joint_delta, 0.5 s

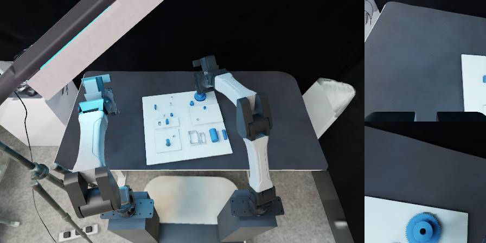R joints 18 129 107 -29 2 1, 530 -76 80, 62 17 -77, 29 -96 2, 48. L joints 12 73 65 -36 0 0, 329 317 197, 70 15 -70, 21 -98 0, 0. Camera -194 41 917, 55 -1 -84, -2 -100 0

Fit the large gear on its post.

R496515505488480493499
